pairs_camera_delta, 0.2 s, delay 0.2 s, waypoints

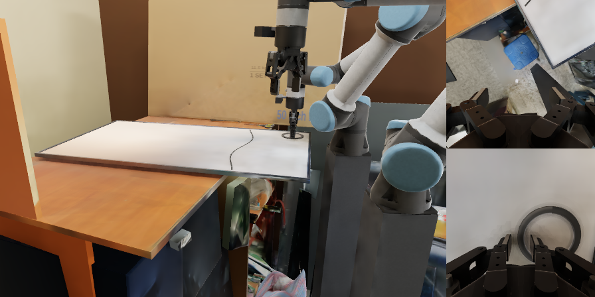R 300 -69 1432, 0 95 31, 25 -30 92, 27. L 161 -148 856, -3 95 30, 71 -19 67, 85. Camera 430, 0 -95 -31

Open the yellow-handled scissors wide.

R: position x=-7 y=-45 z=+18 rotation rx=-0.1 ry=+0.6 rz=+0.3 grip=-1 | L: position x=+0 y=+0 z=+0
